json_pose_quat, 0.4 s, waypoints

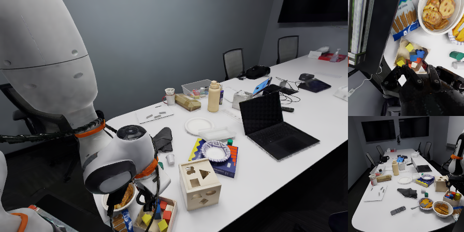R 252 -166 118, 1 -1 -100, 91 41 0, 50. Camera 33 -380 683, 76 35 -55, 38 -92 -7
{"arm": {"position": [0.252, -0.166, 0.118], "rotation": [0.004, 0.541, 0.841, 0.000], "gripper": 0.050}}

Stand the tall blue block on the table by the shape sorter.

{"arm": {"position": [0.253, -0.165, 0.058], "rotation": [-0.001, 0.540, 0.842, -0.001], "gripper": 0.052}}
